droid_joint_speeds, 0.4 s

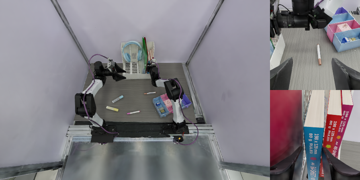R joints 21 129 79 53 12 -1, 603 -112 156, 99 16 5, 16 -99 0, 29. L joints -4 95 68 26 83 -1, 372 112 294, 5 -100 0, -100 -5 3, 58. Camera -167 10 966, 50 2 -86, 0 -100 -3

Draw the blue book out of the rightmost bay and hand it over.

[0.00, -0.01, -0.01, 0.01, 0.00, 0.00, 0.67, 0.00, 0.00, 0.00, 0.00, 0.00, 0.00, 0.35]
